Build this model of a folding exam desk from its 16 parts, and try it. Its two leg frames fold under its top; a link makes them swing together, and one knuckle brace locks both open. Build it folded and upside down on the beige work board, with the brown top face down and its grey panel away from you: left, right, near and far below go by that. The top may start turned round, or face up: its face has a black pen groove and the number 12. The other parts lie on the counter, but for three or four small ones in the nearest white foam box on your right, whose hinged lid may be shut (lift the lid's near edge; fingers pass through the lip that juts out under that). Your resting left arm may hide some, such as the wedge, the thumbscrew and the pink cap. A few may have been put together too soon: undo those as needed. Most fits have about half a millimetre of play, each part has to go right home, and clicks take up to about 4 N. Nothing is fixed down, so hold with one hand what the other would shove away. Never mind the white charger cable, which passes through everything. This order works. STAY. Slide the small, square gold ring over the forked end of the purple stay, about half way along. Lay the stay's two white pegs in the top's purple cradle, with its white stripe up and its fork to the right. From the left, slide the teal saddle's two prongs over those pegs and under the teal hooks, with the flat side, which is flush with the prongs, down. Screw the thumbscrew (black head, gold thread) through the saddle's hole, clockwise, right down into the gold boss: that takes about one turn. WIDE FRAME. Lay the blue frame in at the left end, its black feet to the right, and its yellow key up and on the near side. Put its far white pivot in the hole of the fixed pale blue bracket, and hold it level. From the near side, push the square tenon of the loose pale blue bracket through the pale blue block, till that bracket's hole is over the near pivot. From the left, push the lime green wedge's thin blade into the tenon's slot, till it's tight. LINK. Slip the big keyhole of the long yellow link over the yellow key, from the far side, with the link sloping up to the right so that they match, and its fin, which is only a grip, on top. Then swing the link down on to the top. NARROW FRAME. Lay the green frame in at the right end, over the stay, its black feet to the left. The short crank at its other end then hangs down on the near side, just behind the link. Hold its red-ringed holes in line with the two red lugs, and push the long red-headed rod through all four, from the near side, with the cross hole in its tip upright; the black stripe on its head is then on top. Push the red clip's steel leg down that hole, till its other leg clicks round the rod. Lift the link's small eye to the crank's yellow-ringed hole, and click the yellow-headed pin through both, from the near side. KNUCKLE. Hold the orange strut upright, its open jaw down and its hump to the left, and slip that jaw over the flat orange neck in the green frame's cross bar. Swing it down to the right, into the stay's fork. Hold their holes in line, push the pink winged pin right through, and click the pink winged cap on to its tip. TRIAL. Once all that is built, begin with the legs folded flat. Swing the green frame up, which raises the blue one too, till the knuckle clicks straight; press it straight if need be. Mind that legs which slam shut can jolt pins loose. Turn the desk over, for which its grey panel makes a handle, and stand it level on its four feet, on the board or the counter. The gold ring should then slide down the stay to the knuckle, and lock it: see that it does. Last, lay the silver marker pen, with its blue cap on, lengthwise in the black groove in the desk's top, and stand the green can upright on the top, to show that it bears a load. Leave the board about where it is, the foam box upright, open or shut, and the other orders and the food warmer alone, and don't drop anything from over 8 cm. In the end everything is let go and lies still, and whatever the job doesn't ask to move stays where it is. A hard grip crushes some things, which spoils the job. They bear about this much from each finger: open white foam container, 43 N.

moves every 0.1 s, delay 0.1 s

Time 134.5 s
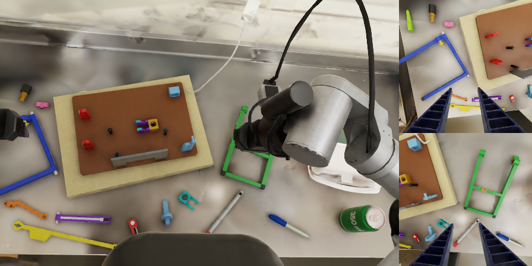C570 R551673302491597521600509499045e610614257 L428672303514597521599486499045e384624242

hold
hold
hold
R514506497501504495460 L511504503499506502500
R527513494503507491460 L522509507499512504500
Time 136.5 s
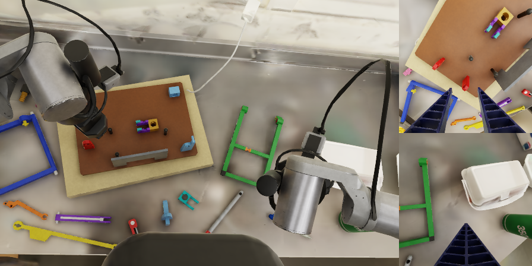C570 R598693291550578537584467456000e618614245 L466687315506599509574502433045e412622273

R525514490504505493500e501505498 L521509507499511502500e520494514
R525514491504505493500e500505499 L520508507499511502500e520492512
R531513495508506491500 L522509509499513503500
R527514491505505492500 L521509507499511502500
R527514490505505492500 L520509507498511502500
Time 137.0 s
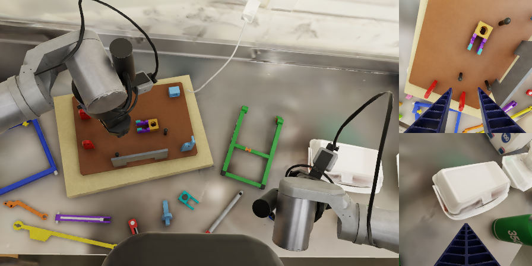C570 R611699287564566540574461445000e618619243 L477692318504600506557502418045e425622279

R531514492508506491500 L523510508498513502500
R527514490506505492500 L521508507499511502500
R513507494502502496500 L520508508499511502500e527495508
R503502498 L521509508498512502500e530495507
Re498496505 L519508507498510502500
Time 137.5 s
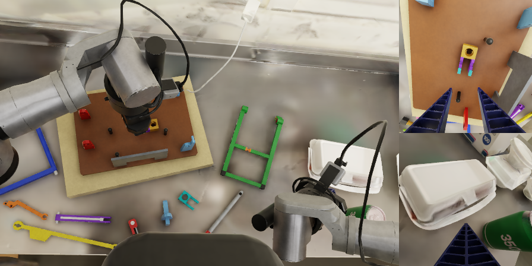C570 R619703284571557540568459438000e618623241 L489696322502600502538502407045e437622282

Re498495506 L510505504499505501500
L509504504500505501500
L510504504499506501500
L511504503499505500500
L507503503499504500500
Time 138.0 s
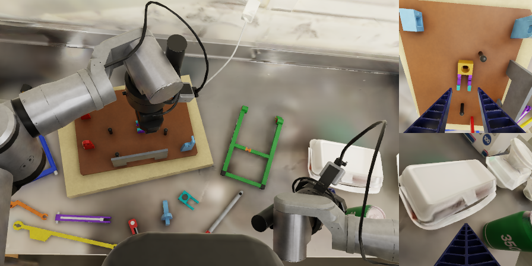C570 R619703284571557541568459439000e618622242 L494698324501600501529501404045e446622283

L507503502499504501500
L507503502500503500500
L507503502500503500500
Re498494506 L506503502499504501500
Re498494506 L505502501499503501500
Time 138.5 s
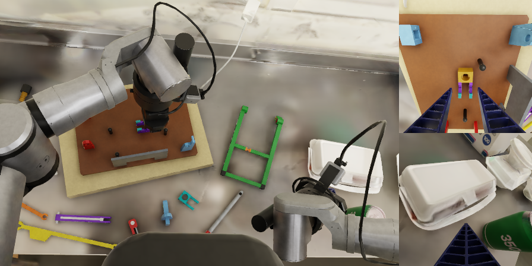C570 R619703284571557540568459438000e618621243 L497699325500600500522500402045e451622283

hold
hold
hold
hold
L500507499
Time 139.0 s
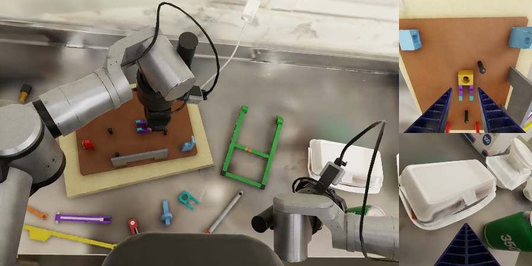C570 R619703284571557541568459439000e617621244 L497700325499600500522500402045e453623282

L500513499
L500515499500500499500
L500510500
L499508500
L499507500
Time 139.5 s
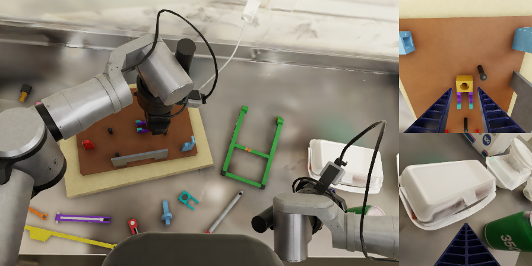C570 R619703284571557541568459439000e617620244 L497705324500600500522500402045e453625282

L500508499
L500508500
L499506500
L499505500
L500505501
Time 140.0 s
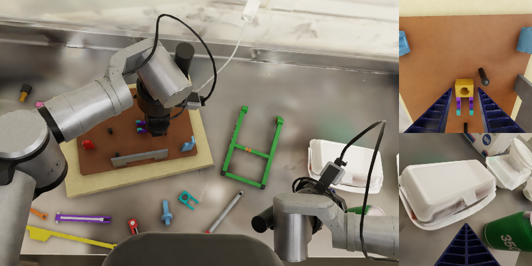C570 R619703284571557541568459439000e617620244 L497708324500600500522500402045e453626282

L500503500
hold
hold
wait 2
L499501500500500500460
L499501501500500500460
